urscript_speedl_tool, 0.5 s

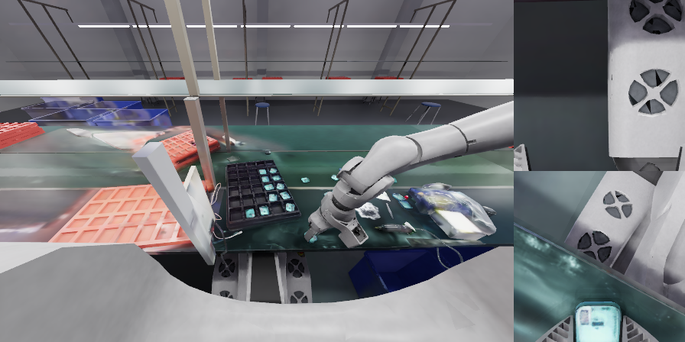R 212 544 277, -7 99 13, -87 0 -50, 36. L -264 806 54, 0 93 37, 100 0 -1, 118. Base. Camera 564, 0 63 78, 100 0 0

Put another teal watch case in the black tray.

speedl(in_tool([-0.005, 0.005, -0.022, -0.01, -0.01, 0.00]), a=5) # right
rq_move(189) # right
speedl(in_tool([0.000, 0.000, 0.000, 0.00, 0.00, 0.00]), a=5) # left
rq_move(3) # left
set_base([0.000, 0.000, 0.000])
